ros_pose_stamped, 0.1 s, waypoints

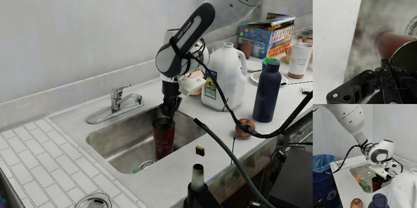R 605 -76 -19, -1 8 -100, 0 100 8, 4. Camera 116 714 550, 50 -72 -47, -82 -57 0
pose: {position: {x: 0.6052, y: -0.0756, z: -0.0191}, orientation: {x: 0.000, y: -0.999, z: -0.042, w: 0.003}}
gripper: {position: 0.0037}

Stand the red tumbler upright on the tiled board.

pose: {position: {x: 0.6040, y: -0.0760, z: 0.0055}, orientation: {x: 0.001, y: -0.999, z: -0.039, w: 0.003}}
gripper: {position: 0.0002}
